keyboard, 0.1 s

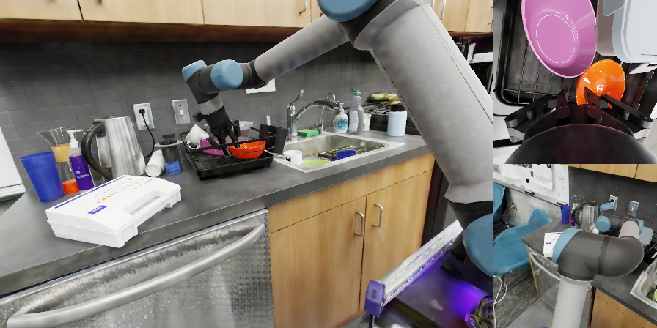R -70 199 821, 28 94 21, 75 -35 56, 34. Camera 287, -3 30 95, 100 9 0

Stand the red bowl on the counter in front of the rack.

-
